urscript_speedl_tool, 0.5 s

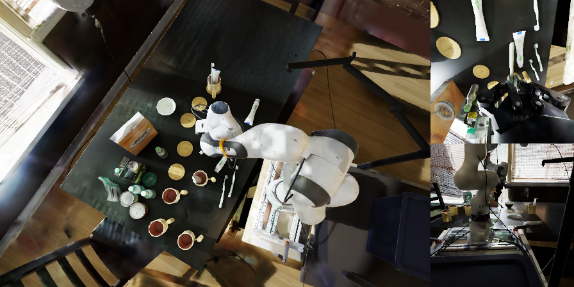R -20 1135 266, -11 97 -22, 70 -8 -71, 11. Camera 1337, 0 97 24, 100 0 0

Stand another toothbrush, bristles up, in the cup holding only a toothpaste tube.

speedl(in_tool([-0.180, 0.024, 0.043, -0.21, -1.13, -0.19]), a=5)
rq_move(255)
